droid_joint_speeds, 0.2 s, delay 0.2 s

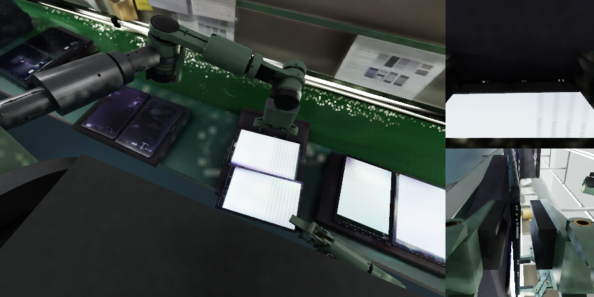R joints 84 -69 -126 -81 152 47 131, 298 -115 57, 23 97 0, 1 0 100, 18. L joints 10 92 2 -66 -75 72 -90, 590 26 38, 13 -1 -99, 9 -100 2, 75. Torso joints 597. Base. Head 23 60. Camera 100 25 710, 46 20 -86, 38 -92 -1

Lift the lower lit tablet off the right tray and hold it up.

[-0.01, 0.01, 0.00, -0.01, 0.00, -0.02, 0.00, 1.00, 0.00, 0.00, 0.00, 0.00, 0.00, 0.00, 0.00, 0.00, 0.000, 0.000, 0.000, 0.00, 0.00, 0.00]
